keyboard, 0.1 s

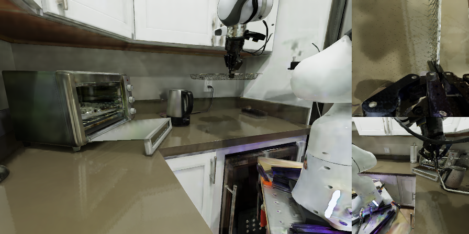R 256 -11 811, 11 93 35, 21 32 -92, 4. Camera 264, 0 23 97, 100 -1 0

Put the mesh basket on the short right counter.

> d9 f4 w6 e3 x4
